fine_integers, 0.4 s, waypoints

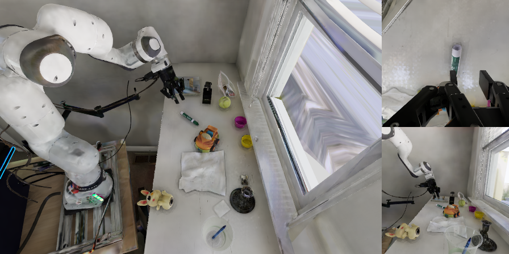R 472 214 80, 27 -52 -81, 88 47 -1, 35. Camera 311 -471 720, 19 60 -77, 95 -31 0
47201,21406,8000,13262,22097,-4412,3534

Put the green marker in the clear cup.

46403,20953,8105,13419,21951,-4323,3511
